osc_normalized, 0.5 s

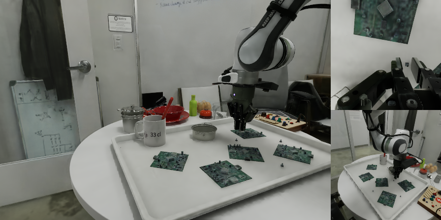R 591 -79 54, 2 0 -100, -99 12 -2, 18. Camera 129 497 305, 84 -47 -25, -49 -87 -2

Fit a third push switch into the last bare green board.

[0.025, 0.106, -0.045, 0.004, -0.003, 0.035, 0.60]
